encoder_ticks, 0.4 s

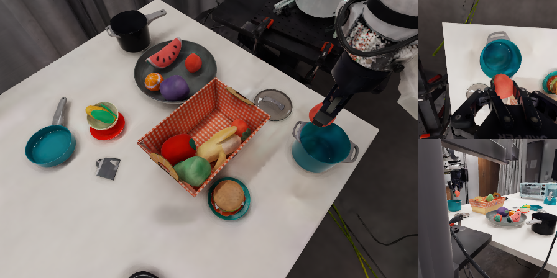R joints 9 11 11 -139 -3 150 116, 463 170 149, -1 1 -100, 100 -8 -1, 39. Camera 811 119 550, -37 -26 -89, -56 83 0
2149,2169,2170,466,2019,3754,3372,39

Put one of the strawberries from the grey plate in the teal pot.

2198,2294,2144,522,1956,3816,3471,0
